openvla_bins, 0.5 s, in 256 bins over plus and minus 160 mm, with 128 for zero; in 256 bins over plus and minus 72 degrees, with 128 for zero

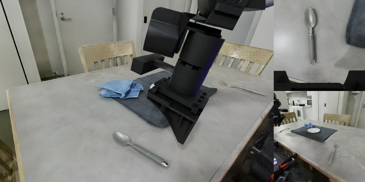R 103 90 313, -23 84 49, 56 -30 77, 38. Camera 314, 5 -88 -47

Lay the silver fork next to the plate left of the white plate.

110 127 127 137 125 132 130
